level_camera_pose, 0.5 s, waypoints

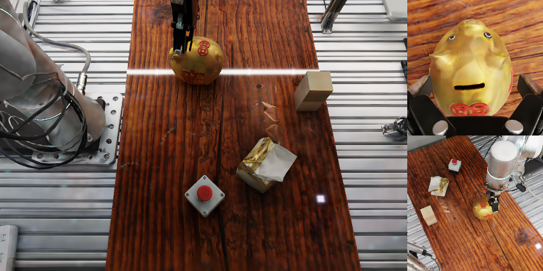R -47 608 517, 1 100 0, 25 -1 97, 93. Camera 725, -1 93 37, 100 1 0
R488652379501600500525499597093

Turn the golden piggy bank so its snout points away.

R483656380500600500525500597094
